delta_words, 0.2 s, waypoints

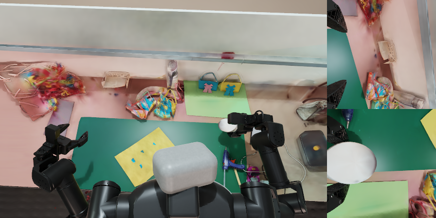R 323 1235 428, -35 91 22, 8 -20 98, 68. L -416 1100 379, 28 59 76, 93 3 -36, 92. Camera 1338, -1 92 39, 100 2 0

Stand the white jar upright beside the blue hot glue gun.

R left 37 up 1 near 18 tipaway 4 ccw 11 tipright 16 close 38
